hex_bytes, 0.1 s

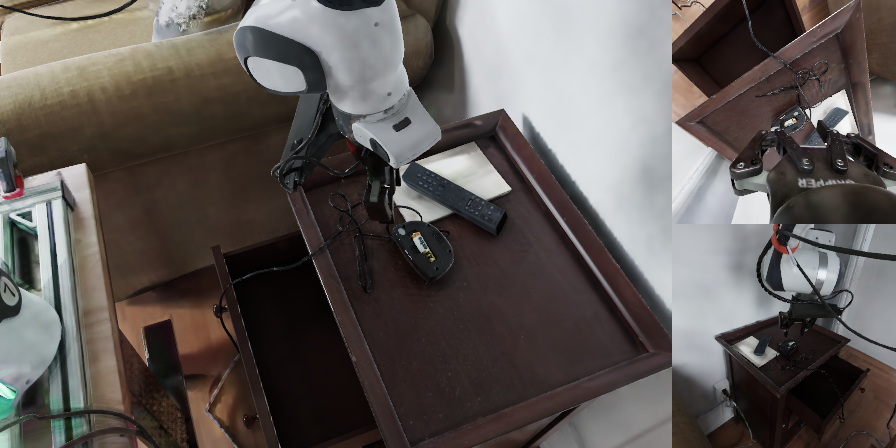R 75 654 472, 18 98 0, 19 -3 98, 61. Camera 1026, 0 83 55, 100 0 0

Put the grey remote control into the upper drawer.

7DF85E80C8137F583E4FA
